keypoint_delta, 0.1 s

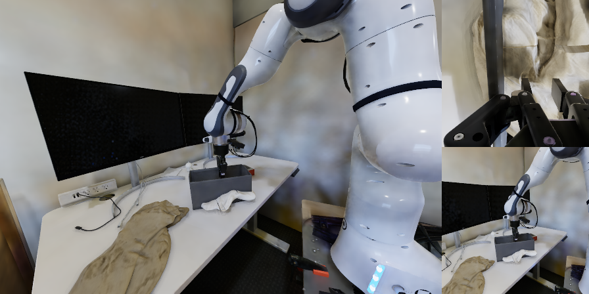R -7 305 678, 0 100 -1, 21 0 -98, 29. Camera 407, -1 22 97, 100 4 0

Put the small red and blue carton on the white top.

R500479501501499494499499503
